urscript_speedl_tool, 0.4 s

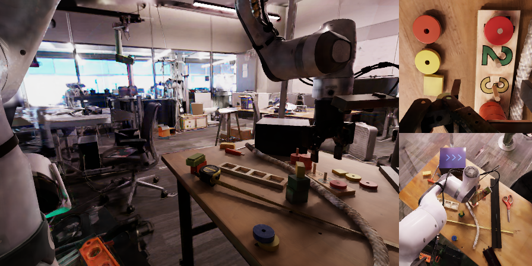R 348 200 522, 3 100 -1, -98 2 -18, 65. Camera 265, -1 22 98, 100 3 0

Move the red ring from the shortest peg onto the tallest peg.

speedl(in_tool([0.080, 0.011, 0.081, -0.03, 0.01, 0.05]), a=5)
rq_move(81)
